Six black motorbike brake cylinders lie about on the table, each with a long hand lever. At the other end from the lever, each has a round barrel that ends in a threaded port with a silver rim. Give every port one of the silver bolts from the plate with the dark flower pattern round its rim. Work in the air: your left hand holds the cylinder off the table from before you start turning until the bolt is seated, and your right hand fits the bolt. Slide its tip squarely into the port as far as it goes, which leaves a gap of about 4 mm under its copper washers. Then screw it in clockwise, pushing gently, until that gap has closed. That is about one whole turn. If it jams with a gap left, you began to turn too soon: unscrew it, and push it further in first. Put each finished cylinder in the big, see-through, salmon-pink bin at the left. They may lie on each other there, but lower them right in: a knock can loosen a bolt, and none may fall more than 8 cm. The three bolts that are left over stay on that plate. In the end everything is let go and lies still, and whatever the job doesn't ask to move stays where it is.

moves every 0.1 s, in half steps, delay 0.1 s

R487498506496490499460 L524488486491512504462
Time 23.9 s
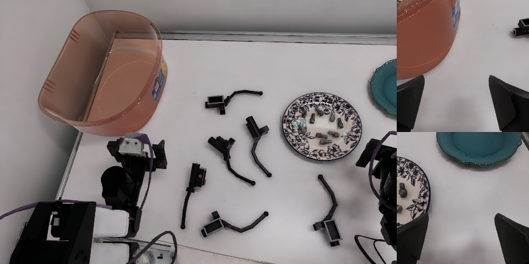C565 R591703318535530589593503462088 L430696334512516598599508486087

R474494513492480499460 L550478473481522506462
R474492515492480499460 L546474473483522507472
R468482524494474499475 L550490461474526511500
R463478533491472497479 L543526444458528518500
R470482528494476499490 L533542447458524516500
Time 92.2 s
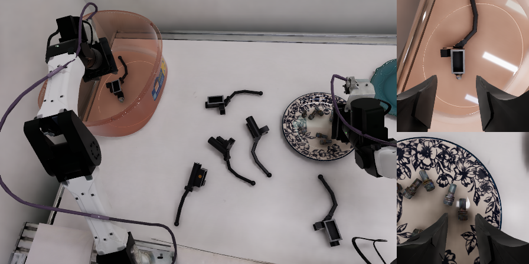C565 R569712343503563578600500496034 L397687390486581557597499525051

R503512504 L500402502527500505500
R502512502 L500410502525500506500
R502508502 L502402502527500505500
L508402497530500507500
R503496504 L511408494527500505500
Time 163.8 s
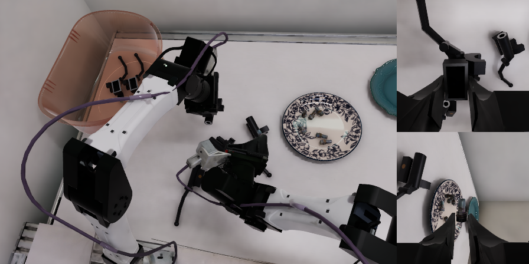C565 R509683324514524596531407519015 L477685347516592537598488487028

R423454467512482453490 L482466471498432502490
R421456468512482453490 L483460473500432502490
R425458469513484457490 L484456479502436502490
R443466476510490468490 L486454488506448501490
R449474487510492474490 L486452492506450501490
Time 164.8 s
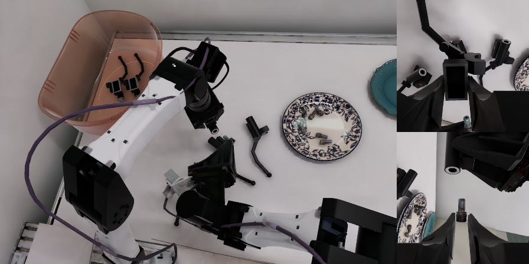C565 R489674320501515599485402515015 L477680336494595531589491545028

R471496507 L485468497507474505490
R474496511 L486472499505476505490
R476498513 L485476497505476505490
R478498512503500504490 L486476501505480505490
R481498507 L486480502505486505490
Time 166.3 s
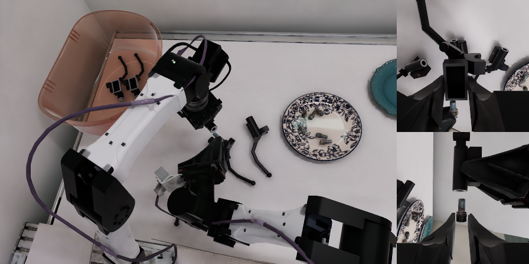C565 R483674322501513599485402513015 L476676335486594532580492559028

hold
R505504503500502500490 L505498495
R510506508 L509500492500504500490
R510508510500504500490 L511500492
R512506510 L513502492
R509508506 L511502492500504500490
R507506503 L511502492
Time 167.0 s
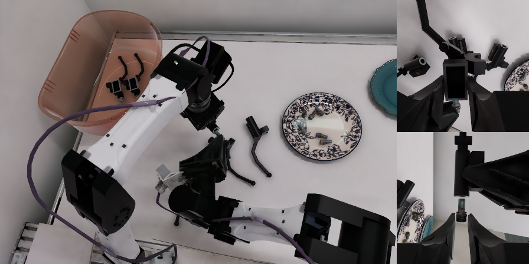C565 R485675323502513599486402513015 L478676334487594532582492557028

R507506503 L509502492500504500490
R506506501 L507502495
R504506501 L507502495
R504506501 L505502495
R504506499 L505504495
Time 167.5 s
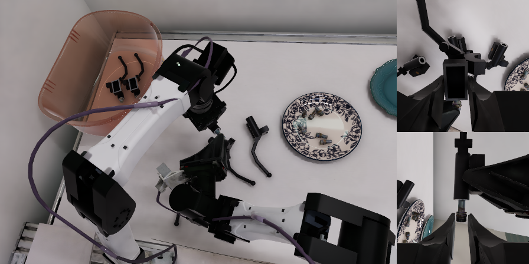C565 R485675324502512599487402513015 L478675334486593533582492556028

R504506499 L505504495
R504506499 L505504495
R504506499 L505504495
R504506499 L506504497
R502506498 L504504497
R502504498 L502504498
hold
L502504498
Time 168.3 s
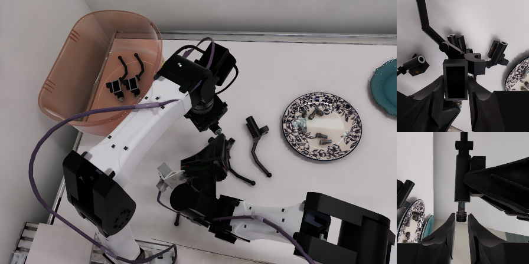C565 R485675324503512599486402513015 L479675333487593533583492556028

L502504498
hold
R494504503 L504504491495502497490
R489504508498496500490 L507504484493504495490
R486504511 L509504482491504496490
R482504513496494503490 L510502478489504496490
R479504518496494503490 L512502476489504494490
R475506521496494503490 L513502471487504494490
R472506525497492505490 L514502467484506493490
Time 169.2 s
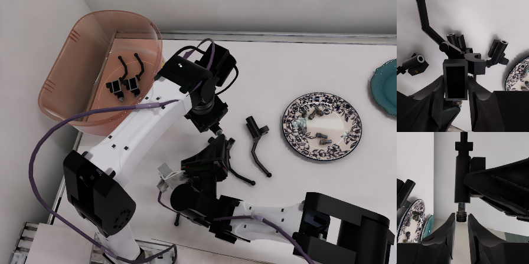C565 R485676324503513599486402513015 L479676333488594533583492556028

R473504521496492503490 L513502469485506495490
R477502516496492503490 L511500474489504496490
R478502514496492503490 L511500474489504494490
R478502514496492503490 L511500474489504494490
R478502514496492503490 L511500474489504494490
R478502514496492503490 L511500474489504494490
R478502514497492505490 L513500473489506496490
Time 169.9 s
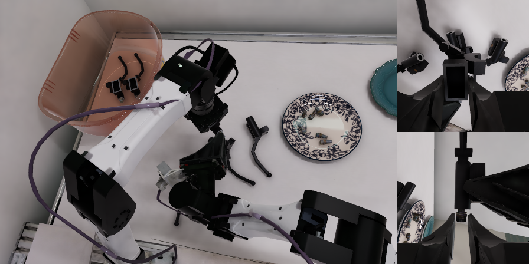C565 R484676325503513599485402513015 L479676333488594532583491556028

R480502514497492505490 L513500473489506494490
R480502514497492505490 L513500473489506494490
R486502511499496504490 L507500484493504497490
R490500510500498502490 L503498495498502500490
R492500510 L498498502500500502490
R494498509500502502490 L496498509502498502490
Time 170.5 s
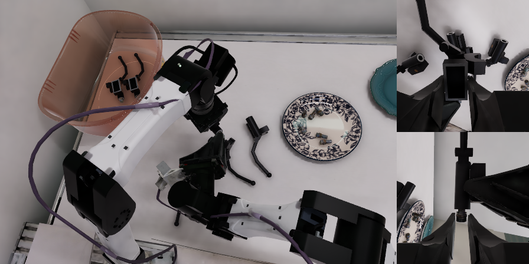C565 R484676325503513599485402513015 L479676333488594532583491556028

R495498507 L495498507
R495498507501488496524 L495498505
R499500504504476489524 L496498503
R501500504505464485522 L496498503
R504490499507460482500 L493498505
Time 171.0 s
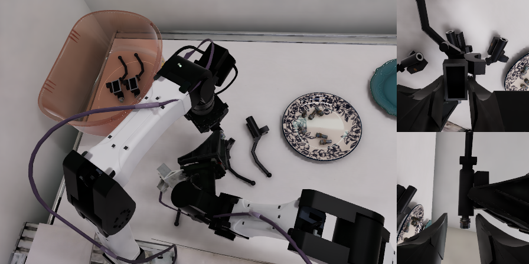C565 R484679326496513599479403512039 L480676332490594531583491555028

R502482500507456484500 L493498505
R502482500507454482500 L493498505
R502482500509454482500 L493498507
R500484498509454482500 L493496505
R499484496509454480500 L493496507
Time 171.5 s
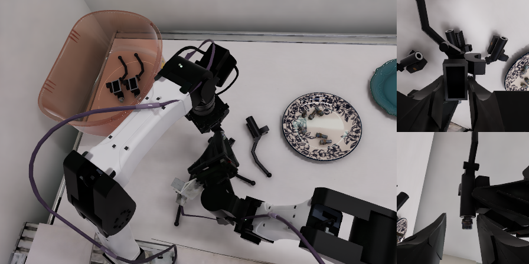C565 R484679326473513595467406503039 L480676332489594531583491555028

R499484494507454481500 L495496507
R501484492507454481500 L497496507
R503486491507454481500 L497496509
R501486492506466487500 L497496509
R499486492505480493500 L499498508
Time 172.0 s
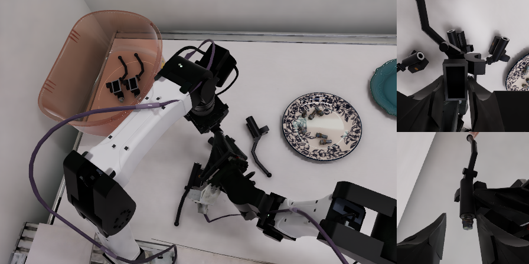C565 R485678326447515584456411489039 L480676332489594531583492555028

R499488492504490497500 L497500507
R503490491 L499502504
R505490493 L501504504
R507490495 L503504504
R508488497 L503504504
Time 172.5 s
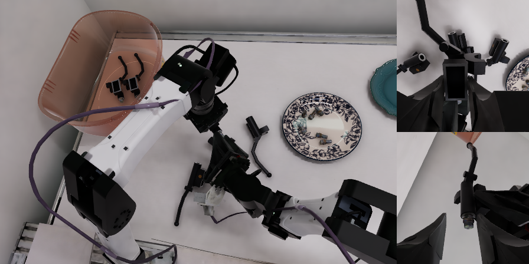C565 R484680325444517581454412487039 L479675332487594532583492556028

R504480499 L505504503
R502480502 L505504503
R500482502 L504502501
R500488502 L506502501
R498494502 L506504499
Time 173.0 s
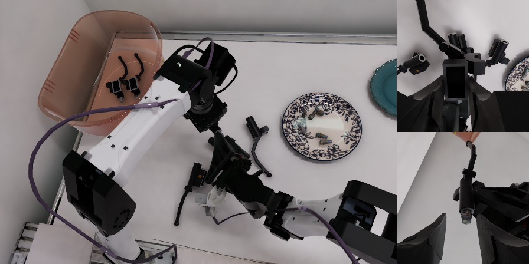C565 R485678324444515581455412486039 L479675333487594533583492556028

L504504499
L504504499
L504504497
L504504497
L501502496
L501502496
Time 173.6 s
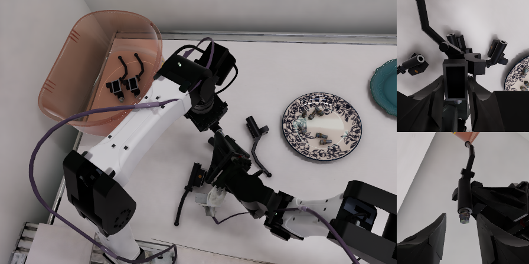C565 R485678324444515581455412486039 L479676333487594533583492556028

L501500496
L501500496
hold
hold
hold
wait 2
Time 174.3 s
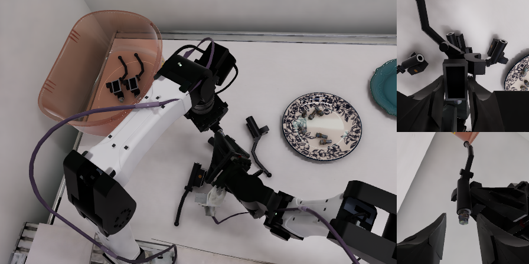C565 R485677325444515581456412486039 L479676333488594532583491556028

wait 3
R502498502
R503494504
R502494502500502500461
R502494502500500500461
R502494502500500500474
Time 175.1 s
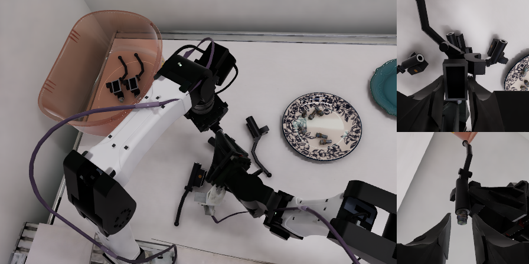C565 R485677325444515582456411486013 L479676333488594532583491556028

R500496500500500500488
R500496500500500500487
R500494500500500500488
R499492506
R498490513
R498490511474506537490
R498490511448512574490
R499490506426518609490 L501502494
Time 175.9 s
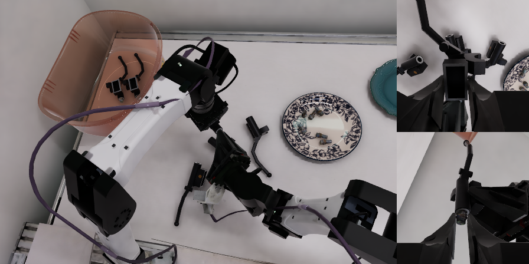C565 R485676326445515582464407493013 L479675334488593534582490556028

R499492504413520627490 L501502492
R498494502407522639490 L500502490
R500496502404524643490 L498502490
R500500502402524644490 L499502492
R500502502400524646490 L497502492
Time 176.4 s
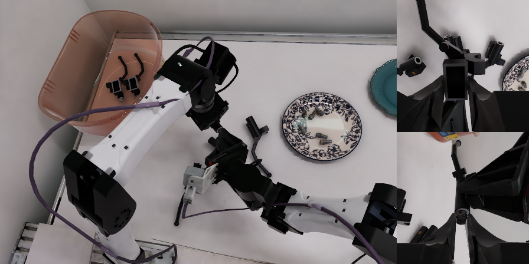C565 R486675327444515581528411536013 L480675334488593534583490556028

R501506504398524646490 L497502494
R501508504396524647490 L497502496
R500512502396524647490 L497500496
R500514500394524645490 L499502496
R501516496394524645490
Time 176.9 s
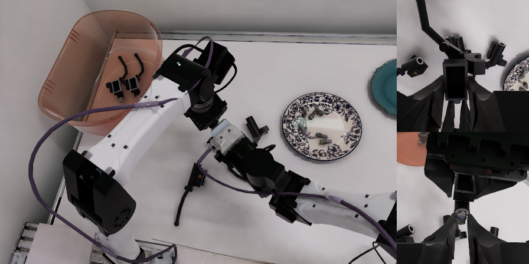C565 R486676328444514582582497557013 L478675334487593533582491556028

R503516493395522647490 L503500495
R503516491395522647490 L506500497
R503516491395522649490 L508500499
R501516492395522649490 L508500501
R499514494397522651490 L507500505
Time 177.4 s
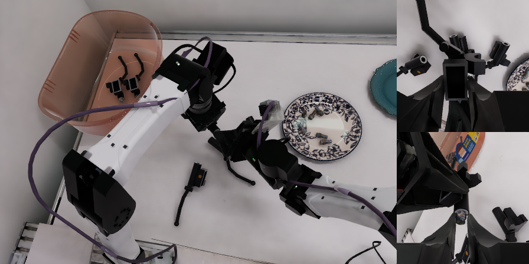C565 R486677327444516582555581521013 L478676333487594531582493556028

R495512497398522653490 L507498507
R495510495398522653490 L507500507
R495506495424516617490 L509500504
R497502494448510581490 L511500504
R503498491472506548539 L511500504
